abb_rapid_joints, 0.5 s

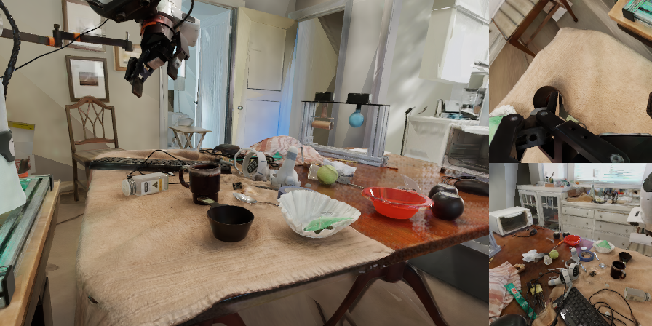R joints 2 -26 13 -154 -30 104 -9, 301 -60 257, -20 -64 -74, -63 67 -41, 88. Camera 199 -655 243, 46 86 -22, 89 -45 6
MoveAbsJ [2.1,-26.4,13.3,-153.9,-30.3,103.6,-8.9], vmax, fine, tool0;
g_MoveTo 88.1;

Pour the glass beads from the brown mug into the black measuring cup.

MoveAbsJ [5.8,-10.8,22.9,-158.0,-52.1,110.3,-9.3], vmax, fine, tool0;
